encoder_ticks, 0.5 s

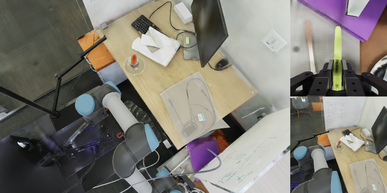R joints -271 -27 81 -149 -64 -96, 227 -735 -86, 43 -9 -90, 8 -99 14, 10. Camera 104 -432 1309, 19 24 -95, 79 -61 0
-1037,1737,2968,358,1318,951,10

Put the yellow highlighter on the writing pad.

-1037,1752,2964,345,1320,944,0
